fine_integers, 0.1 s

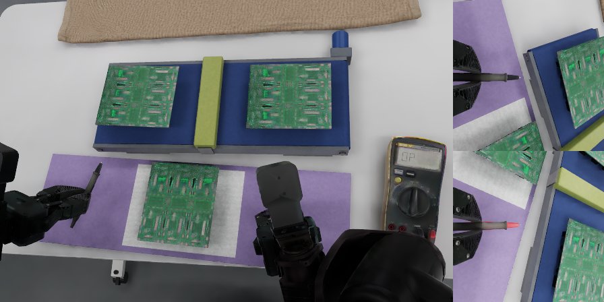R 306 -155 52, 50 19 -84, 27 -96 -6, 12. L 328 202 50, 48 -24 -84, -37 -93 5, 12. Camera 156 -200 752, 34 18 -92, 7 -98 -17
30626,-15515,5242,-28743,-3669,-8169,1233,32787,20217,5023,28263,-5217,8054,1229

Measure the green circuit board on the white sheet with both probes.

30313,-15513,3834,-28693,-4199,-8639,0,32041,19789,3615,28156,-5805,8366,0
